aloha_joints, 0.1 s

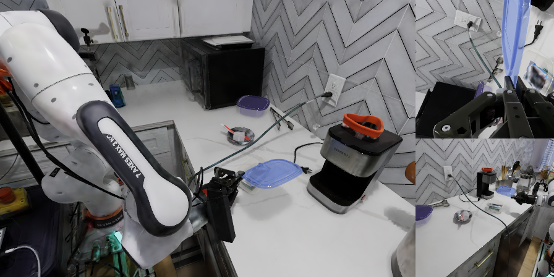R joints -42 -17 -21 -163 95 101 102, 389 -213 143, 96 28 -4, 5 -32 -94, 8. Camera 116 -560 583, 36 74 -58, 89 -45 -2
[-0.740, -0.290, -0.372, -2.841, 1.653, 1.770, 1.787, 0.10]

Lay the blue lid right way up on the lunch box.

[-0.666, -0.209, -0.333, -2.812, 1.619, 1.702, 2.131, 0.00]
